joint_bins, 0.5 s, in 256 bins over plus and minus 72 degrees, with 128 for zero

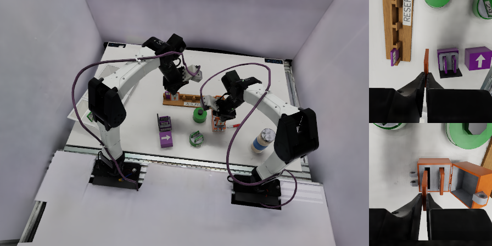R joints 28 94 70 -59 -21 -70, 260 -135 102, -6 37 -93, 99 16 0, 5. L joints -30 107 108 -75 18 49, 319 87 194, 5 -39 -92, -99 -15 1, 5. Camera -198 5 891, 47 3 -88, 11 -99 2

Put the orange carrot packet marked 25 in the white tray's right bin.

128 129 126 131 128 128 0 161 123 120 138 125 120 0
